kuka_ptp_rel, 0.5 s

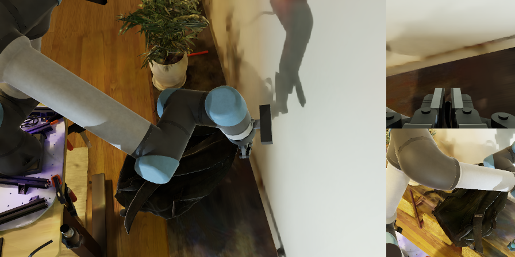R joints -212 -61 91 -134 -69 -13, 711 -182 625, 38 19 -91, -22 -93 -29, 5. Camera 469 -583 1333, 11 56 -82, 98 -20 0

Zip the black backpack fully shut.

PTP_REL {A1 -2.56, A2 2.29, A3 -1.28, A4 1.49, A5 4.82, A6 1.63}
GRIP(0.3)
